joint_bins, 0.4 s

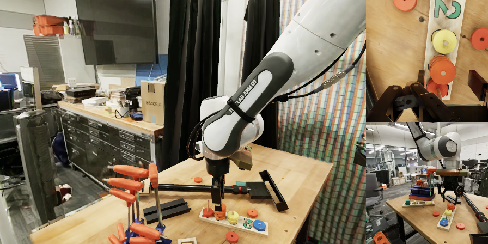R joints -8 4 4 -141 -4 141 -30, 457 -40 68, -10 -4 -99, -48 88 1, 57. Camera 132 450 497, 68 -68 -26, -71 -71 -1

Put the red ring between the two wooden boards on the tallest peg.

135 99 132 109 118 122 49 228
